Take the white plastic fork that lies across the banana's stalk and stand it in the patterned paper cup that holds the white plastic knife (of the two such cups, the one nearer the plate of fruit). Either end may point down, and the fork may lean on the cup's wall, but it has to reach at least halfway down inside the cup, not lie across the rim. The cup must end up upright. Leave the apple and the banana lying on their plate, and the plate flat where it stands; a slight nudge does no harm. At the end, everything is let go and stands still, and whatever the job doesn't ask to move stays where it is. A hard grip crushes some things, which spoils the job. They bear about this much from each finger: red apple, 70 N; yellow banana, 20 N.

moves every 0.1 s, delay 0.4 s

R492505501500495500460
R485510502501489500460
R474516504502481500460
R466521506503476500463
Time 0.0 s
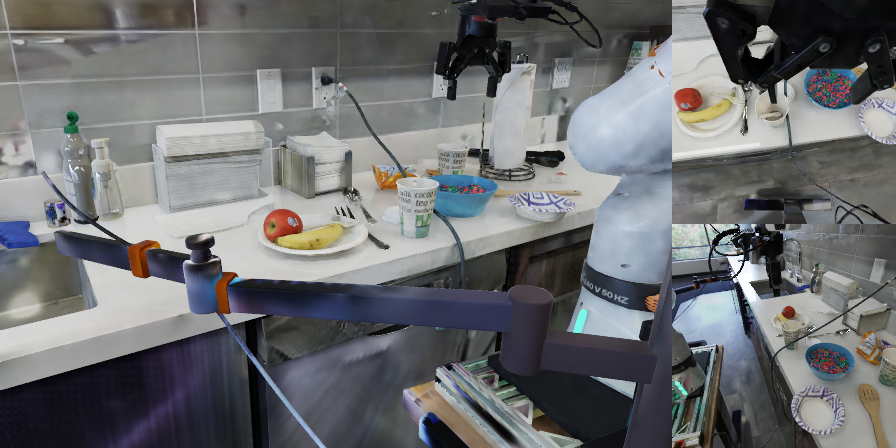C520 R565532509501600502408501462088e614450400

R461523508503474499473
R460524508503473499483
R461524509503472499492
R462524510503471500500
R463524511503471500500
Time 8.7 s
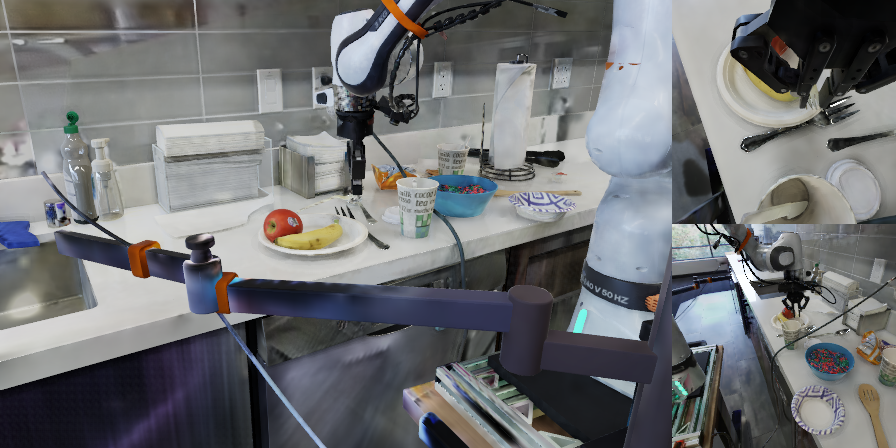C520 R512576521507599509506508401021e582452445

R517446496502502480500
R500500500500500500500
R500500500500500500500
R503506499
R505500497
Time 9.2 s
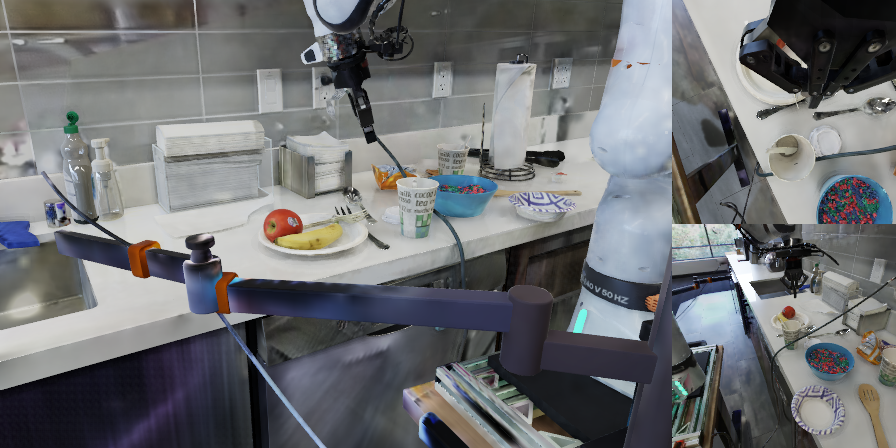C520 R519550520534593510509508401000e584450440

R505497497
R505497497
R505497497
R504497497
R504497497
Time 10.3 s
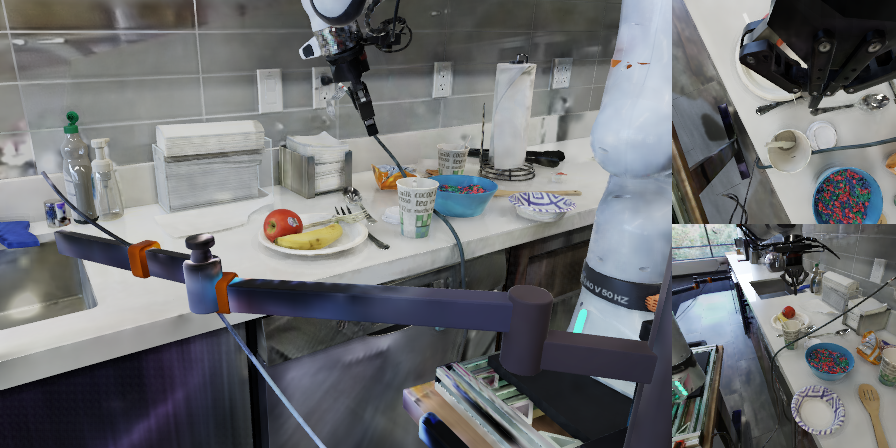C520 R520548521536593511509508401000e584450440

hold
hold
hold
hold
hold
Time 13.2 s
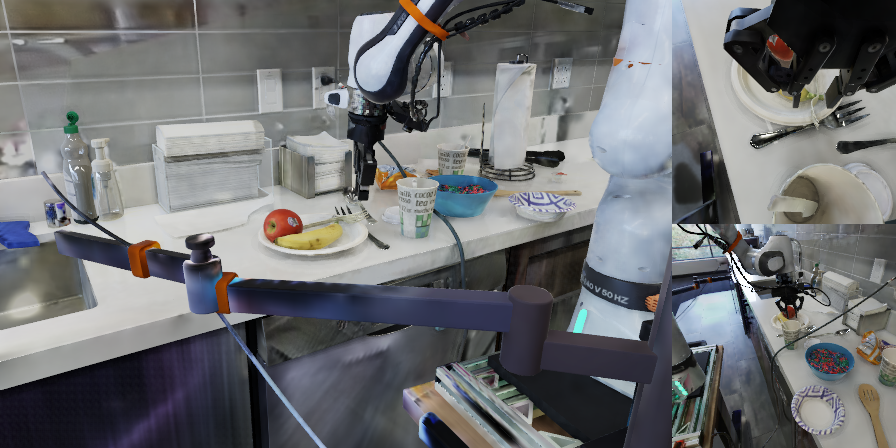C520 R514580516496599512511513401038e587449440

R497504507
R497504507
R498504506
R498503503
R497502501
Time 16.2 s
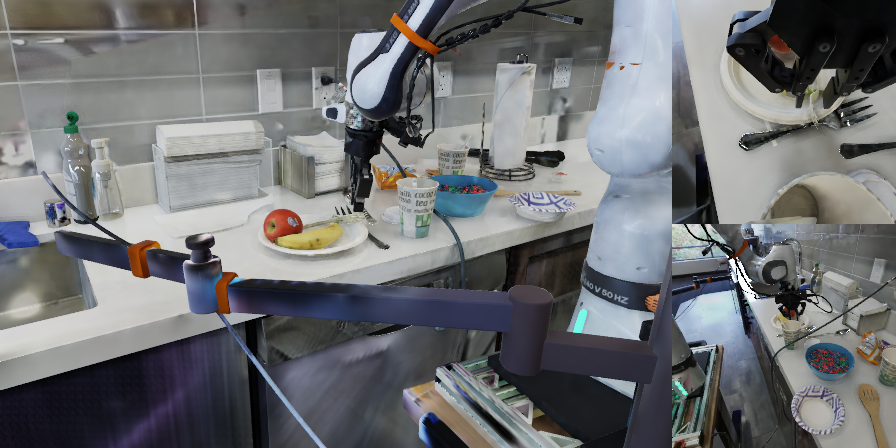C520 R511587518494599512513513402031e582452445

R498511504
R498509504
R499509505
R499509505
R499506505
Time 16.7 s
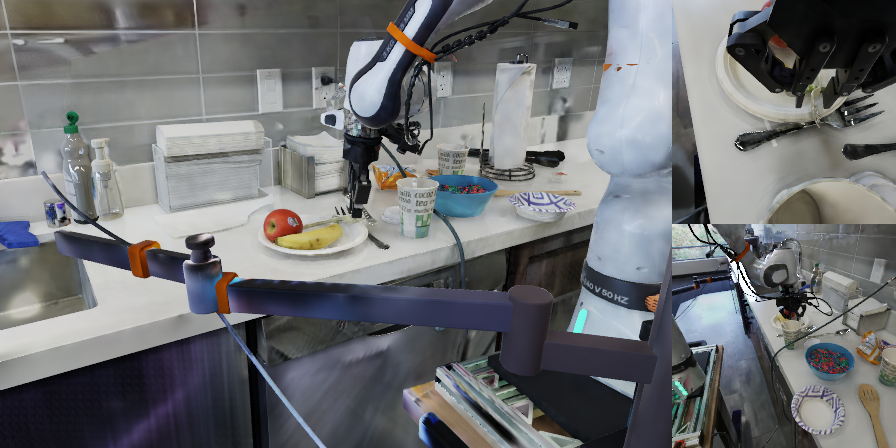C520 R511590519494599512513513402031e580453447

R499504505
R500502504
R500501504
R500500504
R500500504
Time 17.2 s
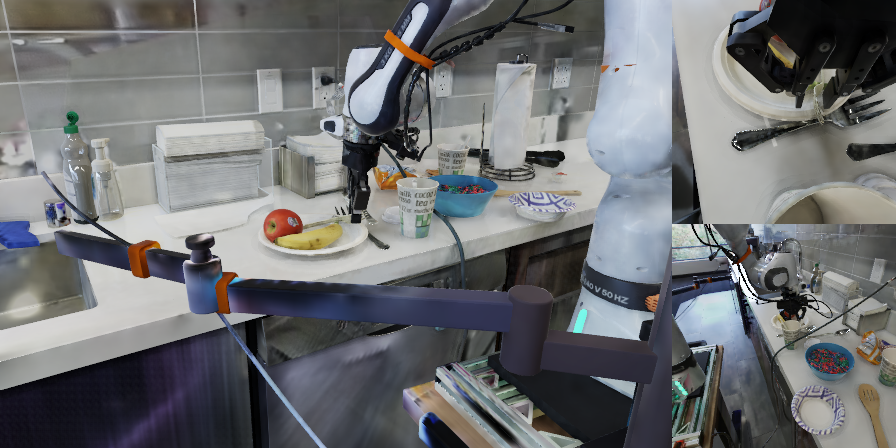C520 R510593519494599512513513402031e578454449

R501501503
R501501502
hold
hold
hold
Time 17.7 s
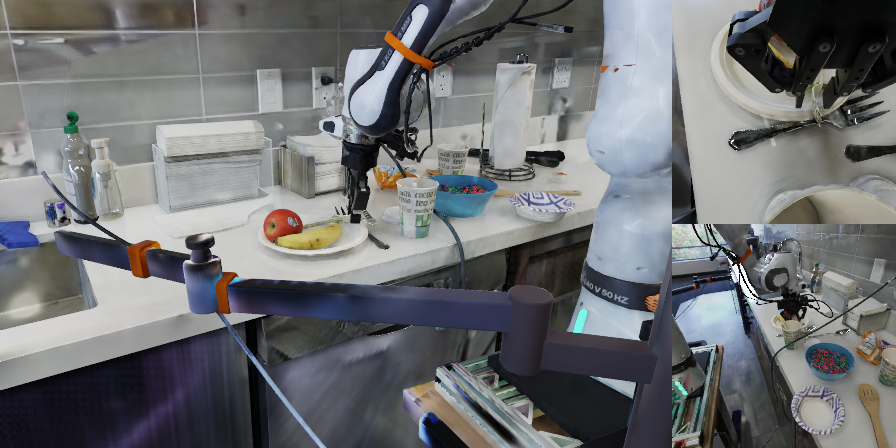C520 R510593520493599513515514402031e578455449

hold
hold
R500500499500500500469
R500500499500500500469
R500500499500500500473
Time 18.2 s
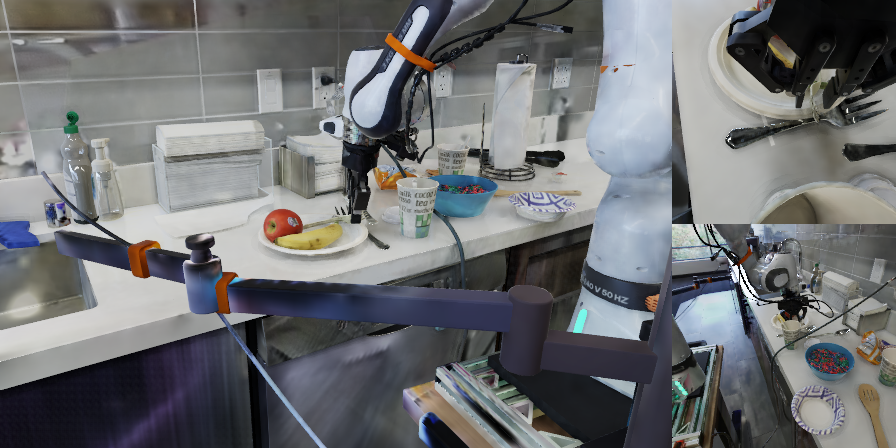C520 R510594520494599514515515402031e578455450

R500500499500500500482
R500500499500500500492
hold
hold
hold
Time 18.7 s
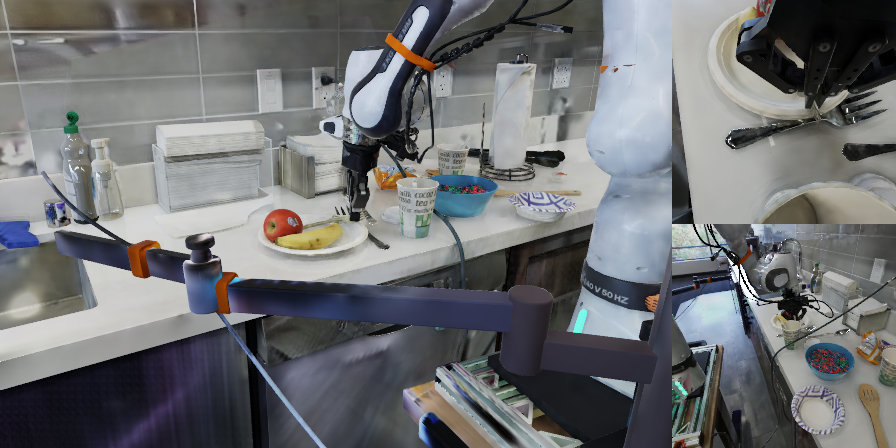C520 R510594520494599514514515402005e578455450

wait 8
R500491500500500499497
R500482500500500497497
R501463500500500493497
R503446499500500489497
R508431499500500484497
R512423499500501482497
R518421499500501479497
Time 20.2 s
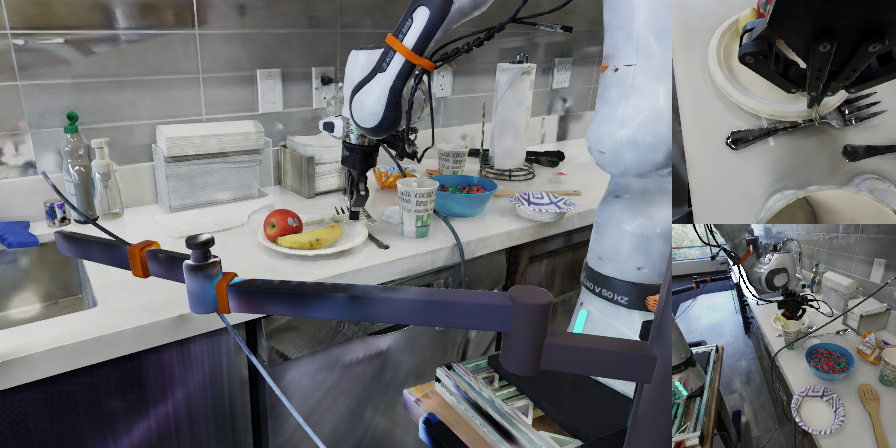C520 R510593520494599514515515402003e578454449

R522422498500501478497
R523426498500501477497
R522429497500502477497
R518437497499502479497
R515445497499502481497
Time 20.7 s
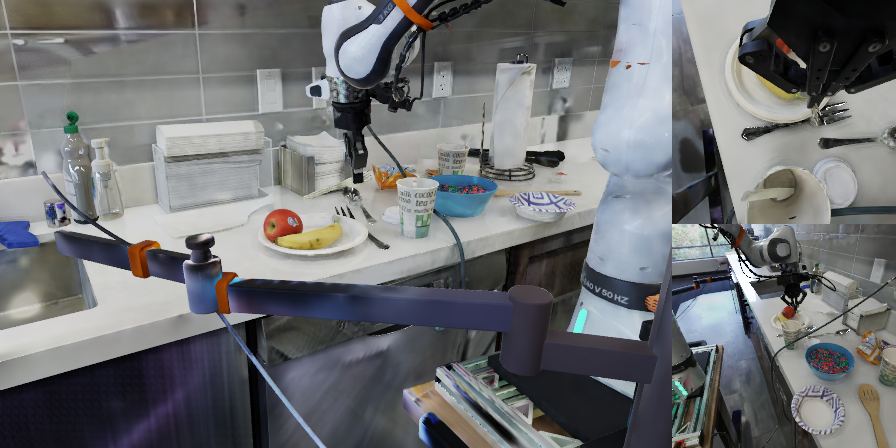C520 R513570520513598516518513402003e584450441

R509463498499502487497
R505479498499501491497
R502490498498501495497
R501496498498501496497
R500496498498501496497
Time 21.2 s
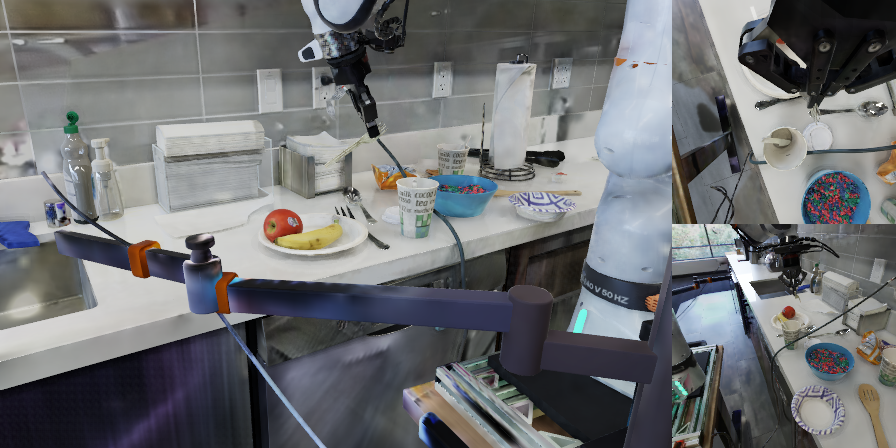C520 R520547520537591517520510402003e586449438

R500496498498501496497
R499496498498501497497
R499497499
hold
hold
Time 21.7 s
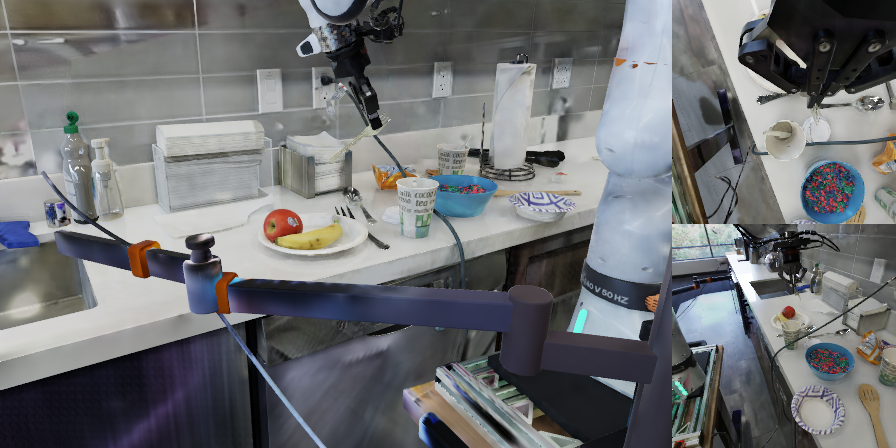C520 R521544520541590517519509402003e585449438

hold
hold
hold
hold
hold
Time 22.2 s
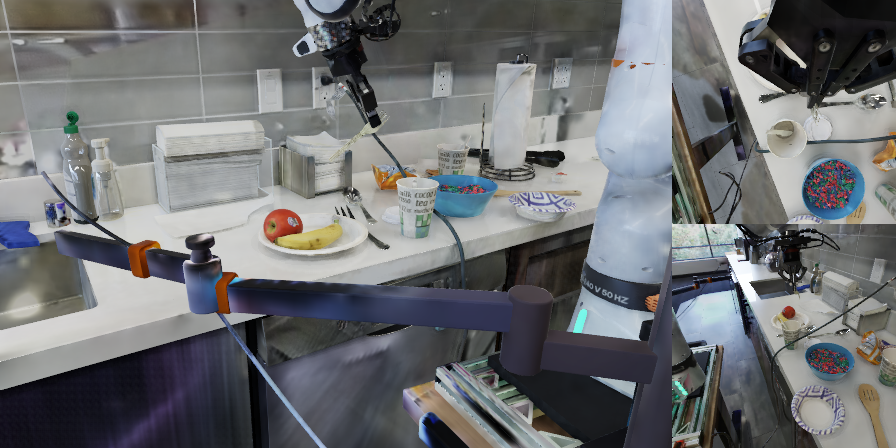C520 R521543520543589516519508402003e583450439

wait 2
R507496500498499496497
R514492501496499490497
R522488503494499483497
R525485507494498478497
R525486509494498475497
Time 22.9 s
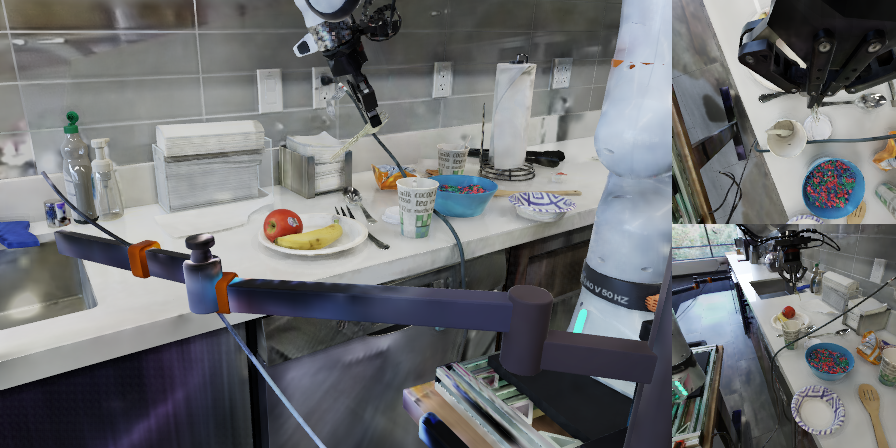C520 R521543520544589515519508402003e583450439

R524487510494499474497
R522489509495500473497
R521489508496500472497
R520494505498501472497
R519498503500501472497
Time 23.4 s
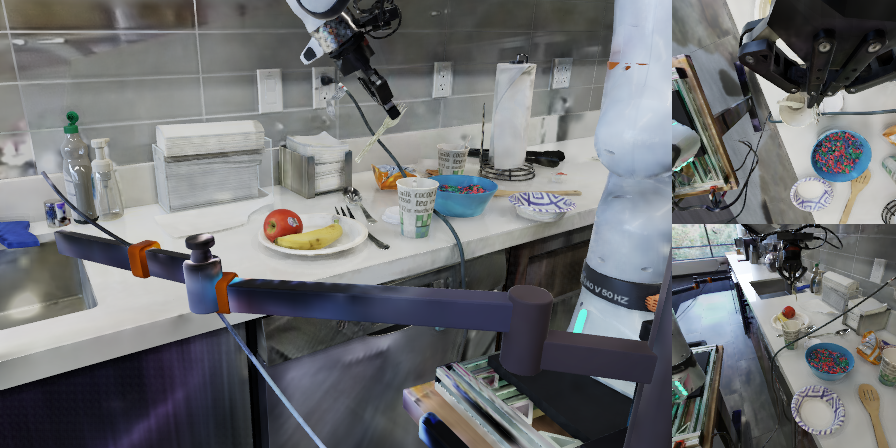C520 R532538519562578509518496402003e579452443

R514514502501501476497
R511528502502501481497
R506530503503501486497
R503534504503500491497
R501537504503499494497
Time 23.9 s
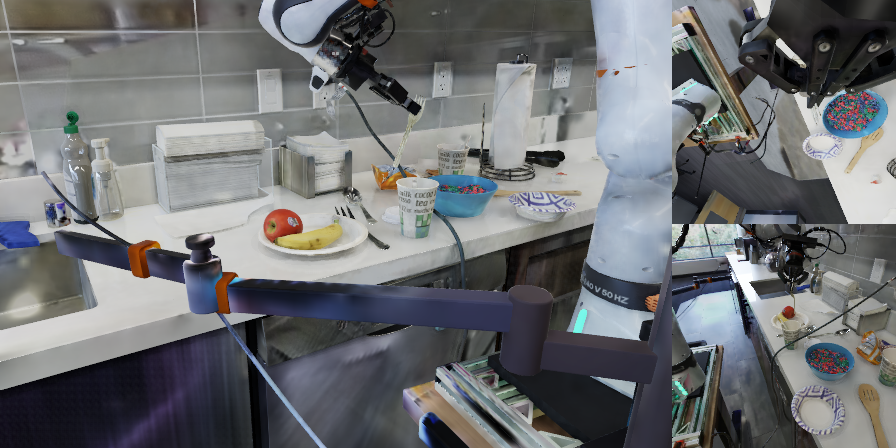C520 R542536519585553503513486402003e569458449

R500530504504499497497
R499532505504498499497
R498532506504498500497
R499530505504498501497
R500528505503498501497
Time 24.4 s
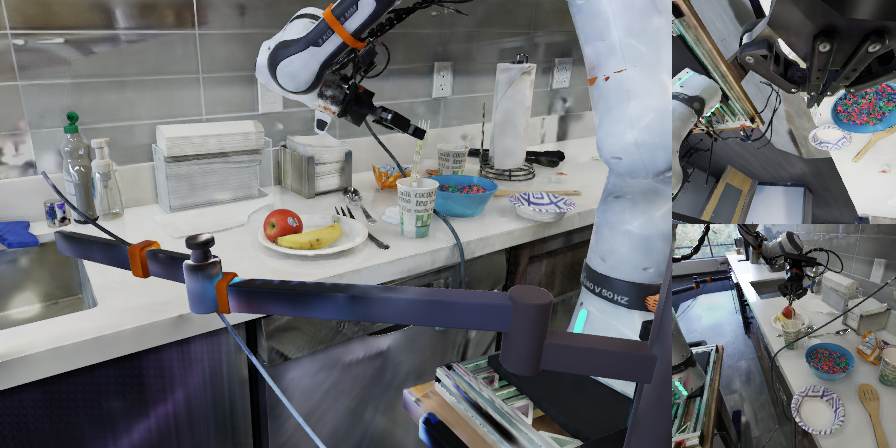C520 R545549519592540501508483402003e562465455

R500525504503498501497
R500522504503498501497
R501519503503499501497
R501515503503499501497
R501514503503499501497
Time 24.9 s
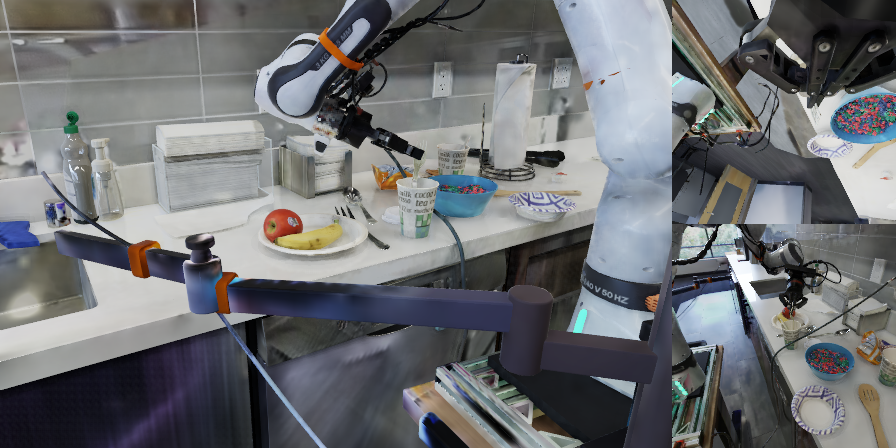C520 R544559519592539501508483402003e559469458

R500514503503499502497
R500514503503499502497
R500515503503499502497
R501512503503499501497
R501510503503499501497
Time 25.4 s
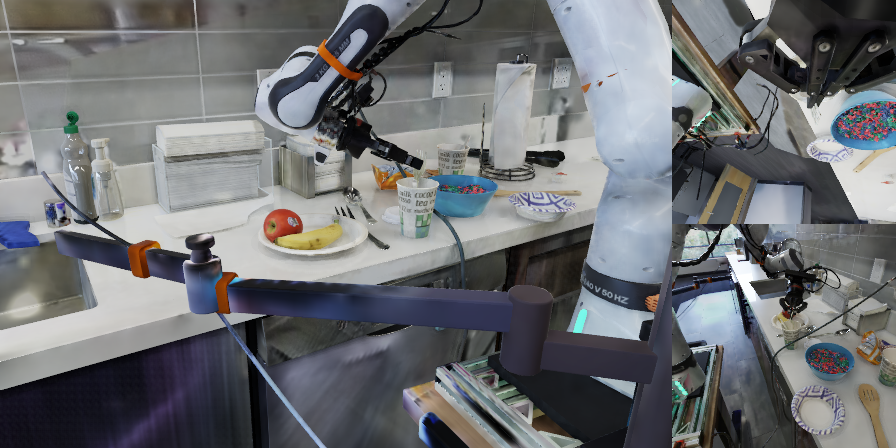C520 R544564519592538501508483402003e557471459

R501508503503499501497
R501506503503499502497
R500506503503499502497
R501504502503499501497
R501502500
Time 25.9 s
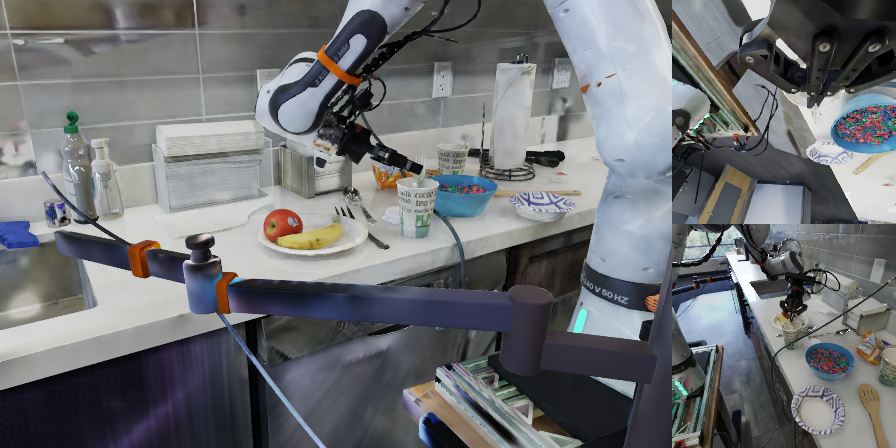C520 R544566519592538501508483402003e556472459

hold
hold
R500498499
R500497500
R501497501
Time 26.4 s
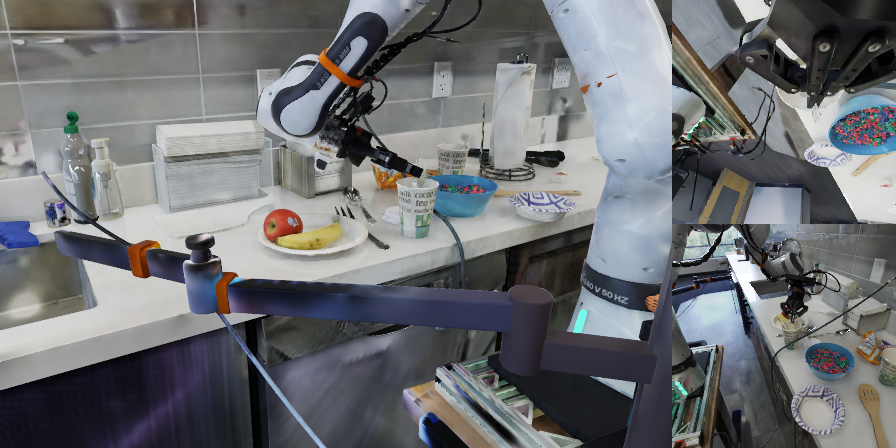C520 R545568520592539502509486401003e556472459

R501497501
R501498501
hold
hold
hold
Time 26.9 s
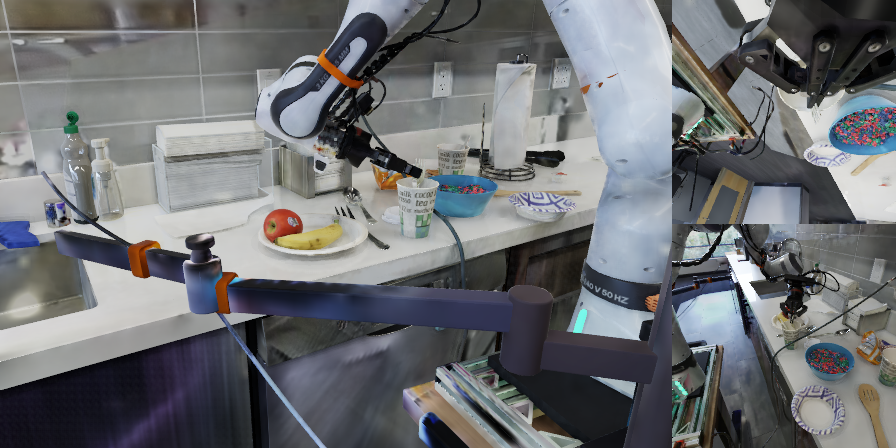C520 R544568520592539503509487401003e556472459

hold
R500500501499499500529
R500500501499499500529
R499499500499500500527
R498499500499500500517
R490490500499500501508
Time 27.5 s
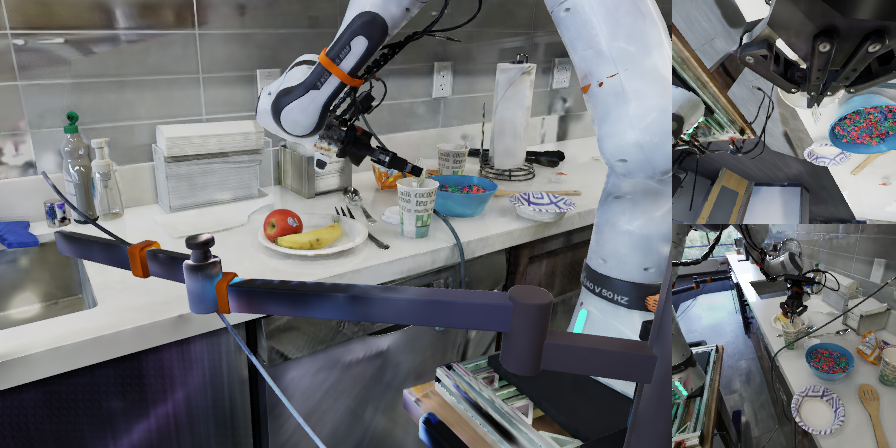C520 R544568520592539503509487401004e556471459

R483481499
R474467499498499508500
R468456498496499513500
R470453496495500518500
R474455494495501522500
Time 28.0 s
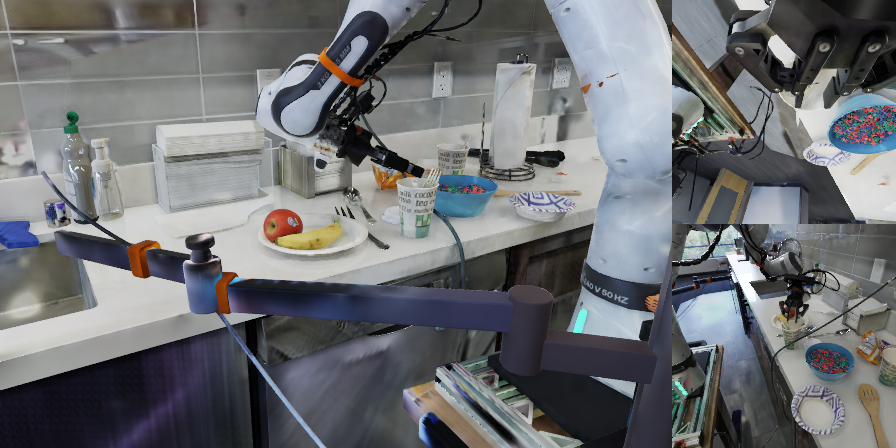C520 R544567520592540504510487401032e557471458

R479462494495501524500
R482469495496501525500
R486476495496501523500
R489481494497501521500
R493490494497501514500
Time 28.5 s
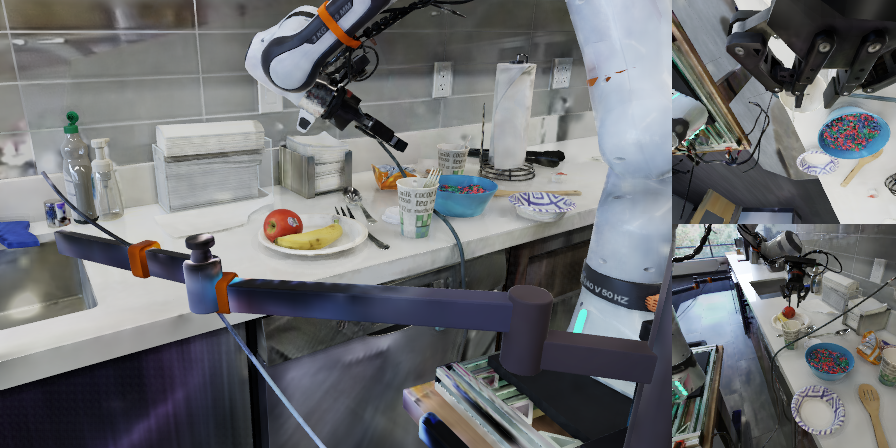C520 R534553521583556506515488402032e563464453

R496498494497501508500
R498504494497501504500
R497508495497501502500
R497508496497501502500
R497506497497501502500
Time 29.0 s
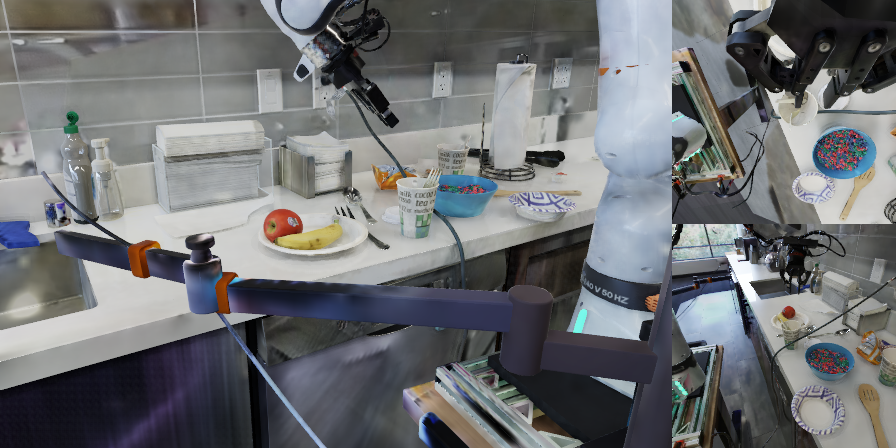C520 R529542521567574505518491402032e573456448

R498504498497501502500
R498502499
R498501500
R498501501
R498500501
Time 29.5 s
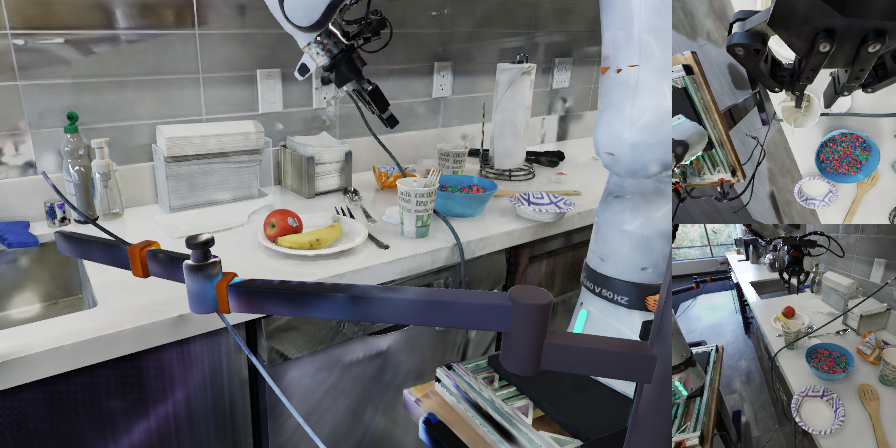C520 R529543519565576504517490402032e574455447

R498500501
hold
hold
hold
hold
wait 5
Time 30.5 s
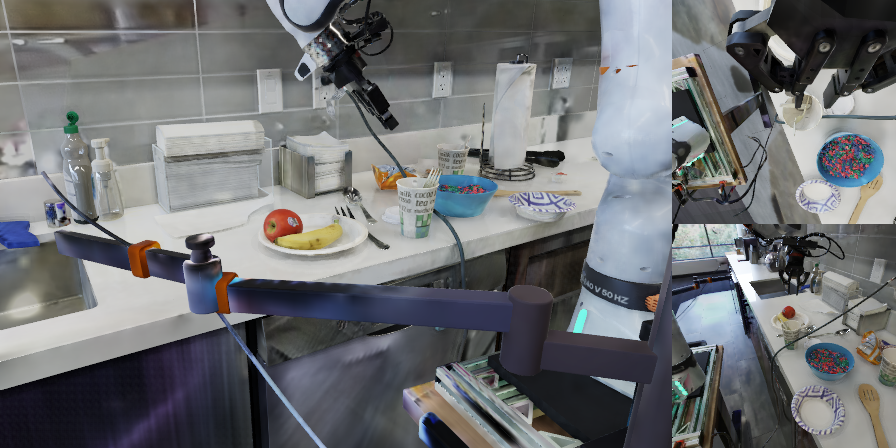C520 R529544519564577503517489402032e574455447

hold
hold
hold
hold
hold
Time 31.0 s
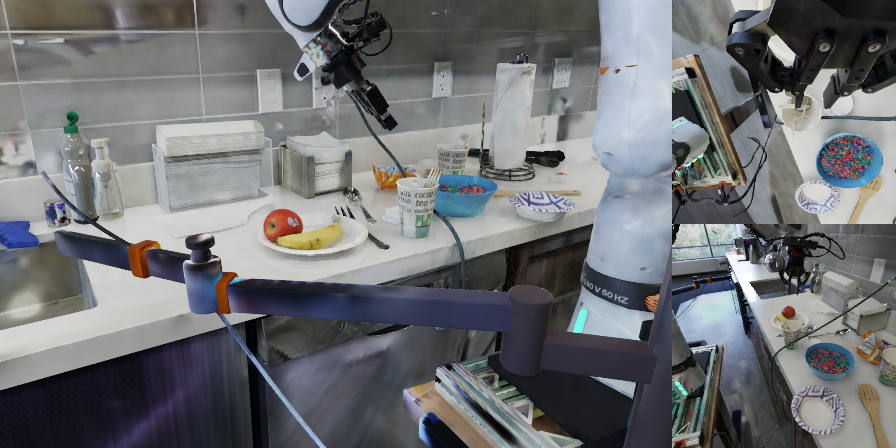C520 R528544519564577503517489402032e574456448

hold
hold
hold
hold
hold
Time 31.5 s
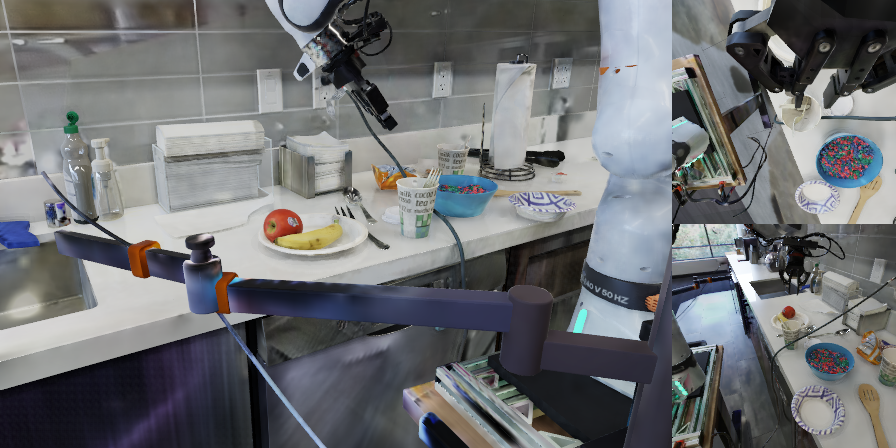C520 R528544519564577503517489402032e574456448

hold
hold
hold
hold
hold
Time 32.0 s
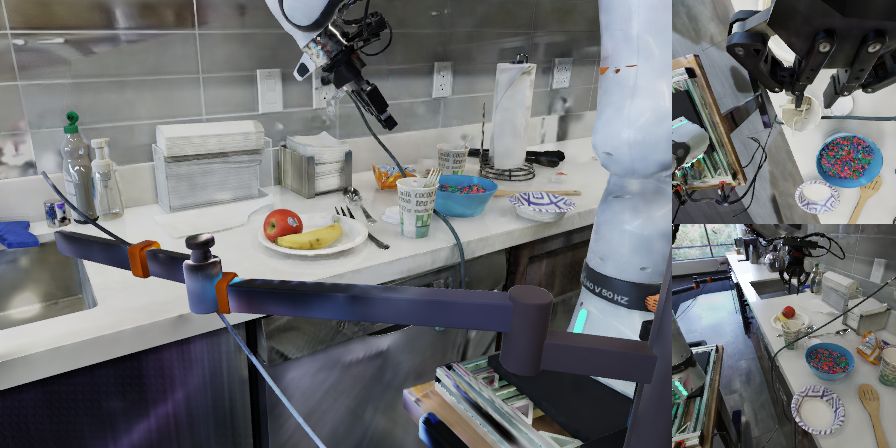C520 R528544519564577503517489402032e574456448

done
